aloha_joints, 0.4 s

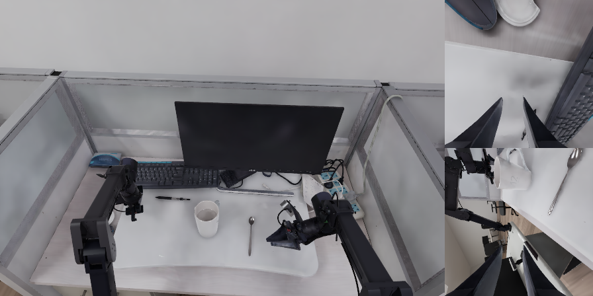R joints 8 99 86 -76 -60 -5, 297 -108 215, -13 85 -50, 15 -48 -86, 34. L joints 11 121 106 -65 0 -97, 448 380 91, 16 2 -99, 95 28 16, 36. Camera -114 0 1009, 70 7 -71, 11 -99 0
[0.190, 2.112, 1.858, -1.127, -0.001, -1.689, 0.41, 0.146, 1.726, 1.499, -1.318, -1.050, -0.086, 0.39]

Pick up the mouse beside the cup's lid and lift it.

[0.338, 2.030, 1.768, -1.123, 0.064, -1.755, 0.69, 0.146, 1.726, 1.499, -1.318, -1.051, -0.086, 0.39]
